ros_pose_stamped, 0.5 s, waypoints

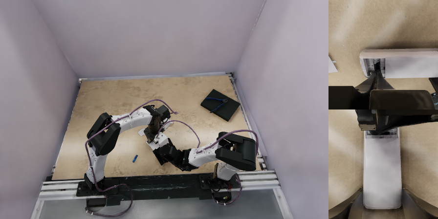R 165 -20 19, 62 51 -60, 63 -77 0, 54. L 234 39 30, 1 -1 -100, -78 -62 0, 0. Camera -182 -33 945, 56 -1 -83, -5 -100 -2
right_pose: {position: {x: 0.1651, y: -0.0199, z: 0.0188}, orientation: {x: -0.841, y: -0.301, z: -0.423, w: 0.150}}
right_gripper: {position: 0.0536}
left_pose: {position: {x: 0.2341, y: 0.0391, z: 0.0300}, orientation: {x: 0.901, y: -0.435, z: 0.005, w: 0.000}}
left_gripper: {position: 0.0000}

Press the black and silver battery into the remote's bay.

right_pose: {position: {x: 0.1610, y: -0.0237, z: 0.0128}, orientation: {x: -0.847, y: -0.308, z: -0.408, w: 0.145}}
right_gripper: {position: 0.0138}
left_pose: {position: {x: 0.2360, y: 0.0370, z: 0.0500}, orientation: {x: 0.902, y: -0.431, z: 0.002, w: -0.003}}
